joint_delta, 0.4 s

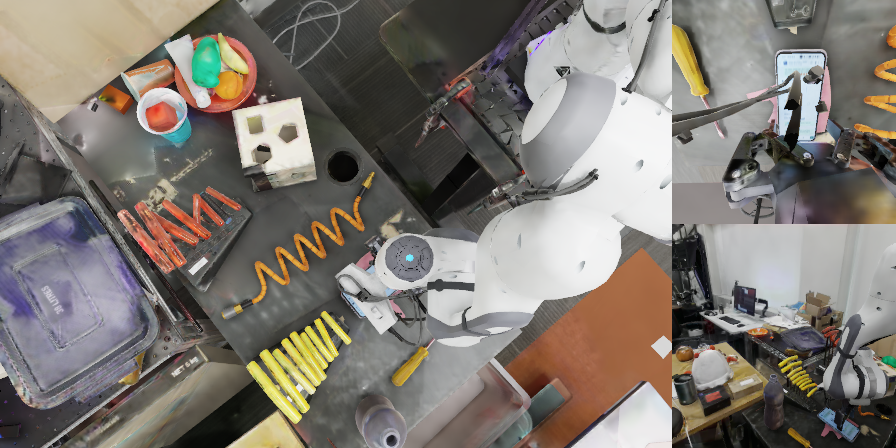R joints 29 56 -9 -122 66 172 137, 440 77 35, -1 0 -100, 0 -100 0, 84. Camera 584 72 1186, -10 -12 -99, -78 62 0

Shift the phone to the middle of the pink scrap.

R470545531542521528466500
